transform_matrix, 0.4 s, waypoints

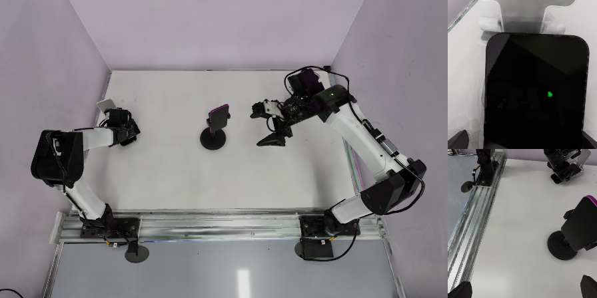R 241 -126 299, -8 80 -59, 99 11 1, 95. L 405 427 22, 53 32 -79, 52 -86 -1, 95. Camera -150 -24 948, 45 1 -89, -1 -100 -1
right matrix: -0.071 0.994 -0.081 0.241 0.590 0.108 0.800 -0.126 0.804 0.009 -0.594 0.299; gripper: 0.095
left matrix: 0.675 0.516 0.527 0.405 0.403 -0.857 0.322 0.427 0.618 -0.005 -0.786 0.022; gripper: 0.095

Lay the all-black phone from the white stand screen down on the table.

right matrix: -0.063 0.995 -0.072 0.242 0.591 0.095 0.801 -0.126 0.804 0.008 -0.594 0.298
left matrix: 0.684 0.491 0.539 0.411 0.382 -0.871 0.309 0.424 0.621 -0.006 -0.784 0.025; gripper: 0.040
